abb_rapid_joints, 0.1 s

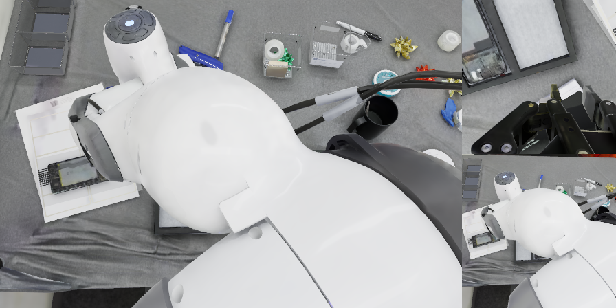R joints 45 22 -16 -124 7 144 42, 489 273 130, -2 -3 -100, 33 94 -4, 31. Camera 154 182 899, 35 -7 -93, -1 -100 7
MoveAbsJ [45.4,22.5,-15.7,-123.7,7.3,143.8,42.3], vmax, fine, tool0;
g_MoveTo 31.1;

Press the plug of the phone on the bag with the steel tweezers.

MoveAbsJ [42.2,16.8,-15.9,-129.5,4.2,145.3,30.2], vmax, fine, tool0;
g_MoveTo 32.4;
